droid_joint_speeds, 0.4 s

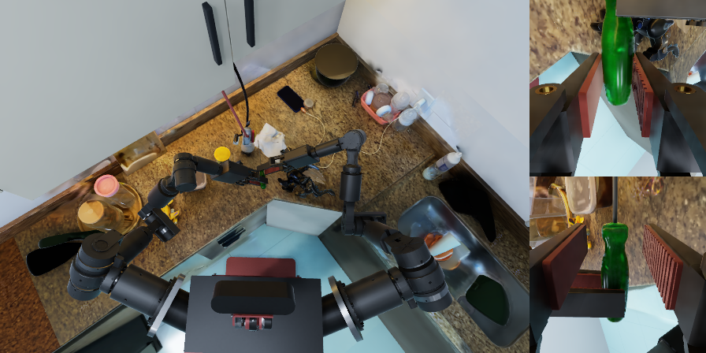R joints -63 97 117 -102 59 113 26, 419 -9 184, -9 80 -59, 6 -59 -81, 43. L joints 41 99 -73 -107 -41 100 -83, 371 -2 183, 7 -65 -76, 12 -75 65, 21. Camera -2 -18 1294, 33 0 -94, 2 -100 0

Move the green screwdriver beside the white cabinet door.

[0.02, -0.09, 0.12, -0.05, 0.11, 0.15, 0.05, 0.44, 0.00, 0.00, 0.00, 0.00, 0.00, 0.00, 0.00, 1.00]
